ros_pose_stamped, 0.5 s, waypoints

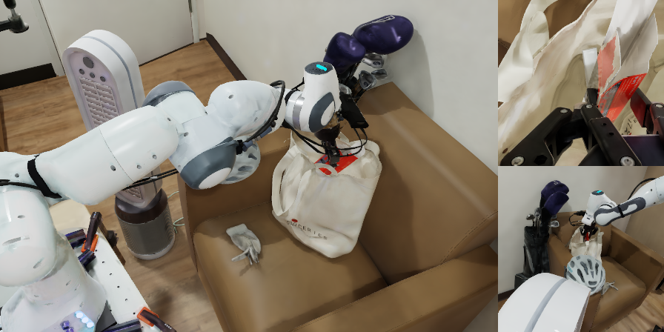R 810 10 73, 19 -13 -97, -46 -89 3, 39. Camera 35 -584 1050, 42 54 -73, 79 -61 0
pose: {position: {x: 0.8099, y: 0.0101, z: 0.0728}, orientation: {x: 0.966, y: -0.232, z: 0.106, w: 0.042}}
gripper: {position: 0.0390}

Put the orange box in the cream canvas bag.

pose: {position: {x: 0.8157, y: 0.0126, z: 0.0225}, orientation: {x: 0.959, y: -0.246, z: 0.134, w: 0.036}}
gripper: {position: 0.0385}
